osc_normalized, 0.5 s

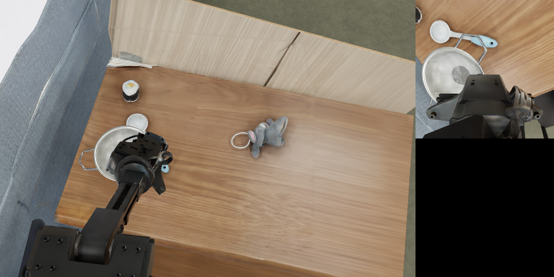R 283 64 78, 15 20 -97, -54 -81 -25, 6. Camera 7 -114 883, 41 10 -91, 23 -97 0

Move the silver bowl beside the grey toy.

[0.038, -0.407, -0.034, -0.012, -0.017, 0.023, 1.00]
